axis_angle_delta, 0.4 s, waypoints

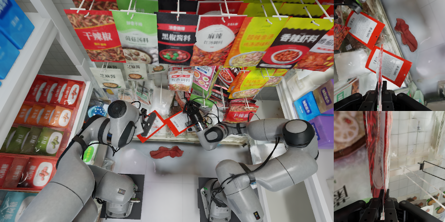R 540 -93 325, 86 45 24, -46 89 0, 5. L 327 161 411, 27 -13 -95, -87 40 -30, 6. Camera -37 23 1277, 45 1 -89, 4 -100 1

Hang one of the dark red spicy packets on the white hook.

right position: -4.8 -0.8 0.8; rotation: 0.03 0.00 1.00 14.2; gripper: 0.0
left position: 0.0 -0.1 0.0; rotation: 0.56 0.26 0.79 0.3; gripper: 0.0
